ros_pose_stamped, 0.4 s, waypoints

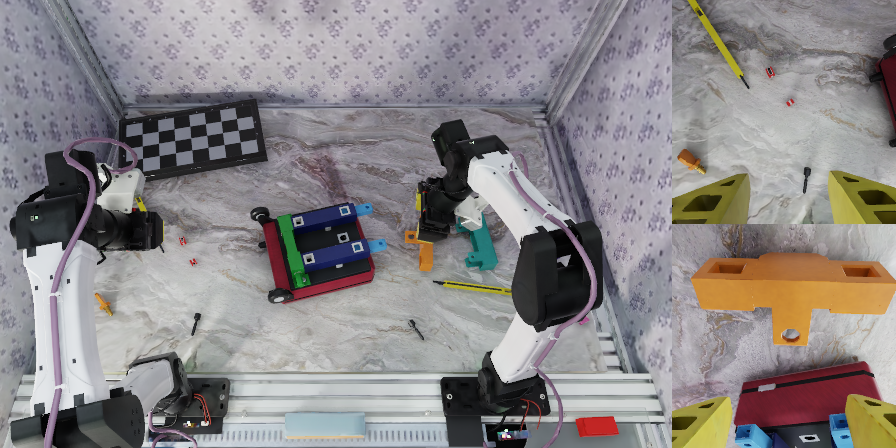R 324 -178 122, 6 29 -96, -100 7 -4, 58. L 225 331 253, 45 -3 -89, 0 -100 4, 37. Camera -170 -2 953, 50 0 -86, 0 -100 0
right_pose: {position: {x: 0.3238, y: -0.1780, z: 0.1224}, orientation: {x: -0.677, y: 0.721, z: 0.087, w: 0.120}}
right_gripper: {position: 0.0581}
left_pose: {position: {x: 0.2246, y: 0.3311, z: 0.2531}, orientation: {x: 0.972, y: 0.003, z: 0.233, w: 0.019}}
left_gripper: {position: 0.0375}

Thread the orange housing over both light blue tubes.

right_pose: {position: {x: 0.3270, y: -0.1771, z: 0.1007}, orientation: {x: -0.669, y: 0.731, z: 0.087, w: 0.102}}
right_gripper: {position: 0.0588}
left_pose: {position: {x: 0.2262, y: 0.3386, z: 0.2563}, orientation: {x: 0.971, y: 0.007, z: 0.237, w: -0.003}}
left_gripper: {position: 0.0380}
